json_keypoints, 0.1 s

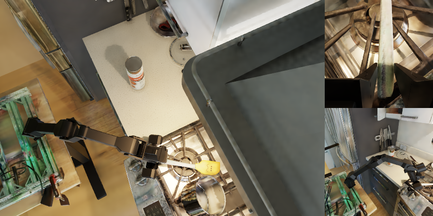R 391 -441 54, 33 -33 -89, -71 -70 -1, 21. Camera 289 -611 1466, 17 24 -95, 82 -57 0
{"arm": {"points": [351.2, -401.8, 159.8, 405.7, -426.3, 53.7, 376.3, -455.3, 53.3]}}

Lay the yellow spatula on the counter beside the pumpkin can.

{"arm": {"points": [345.9, -393.0, 195.5, 393.5, -424.4, 89.5, 379.4, -438.7, 89.3]}}
